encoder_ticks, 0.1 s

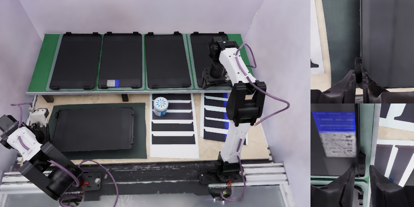R joints 1 114 103 -77 7 92, 390 -278 121, 2 -12 -99, -100 1 -2, 20. L joints 50 66 38 -47 23 47, 159 428 56, 44 -7 -90, -2 -100 7, 10. Camera -180 19 963, 49 -6 -87, -6 -100 3
2065,3346,3223,1168,2124,3098,20,2614,2799,2483,1509,2307,2581,10

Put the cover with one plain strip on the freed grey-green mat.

2065,3341,3234,1154,2127,3104,25,2606,2806,2437,1579,2292,2575,0
